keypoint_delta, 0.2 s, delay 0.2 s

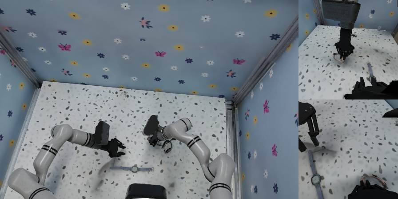R 35 1245 358, -34 94 10, 42 5 91, 8. L -105 1171 284, 69 72 -5, -2 -5 -100, 24. Camera 1305, 2 90 43, 100 -2 0

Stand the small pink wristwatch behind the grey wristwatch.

R494503485503501492491500480 L500500500500500505500500496
